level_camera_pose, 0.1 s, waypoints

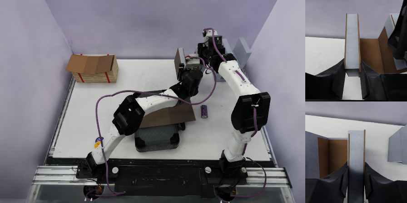R 239 706 723, -12 53 84, 99 5 11, 28. L 142 716 664, -8 5 100, 100 2 8, 28. Camera 949, -2 84 54, 100 2 0
R560676431488553584599505511028 L536679416492505600600502508028

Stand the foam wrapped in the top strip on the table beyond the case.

R562700440488566574599506511017 L538702425494523597600501506018
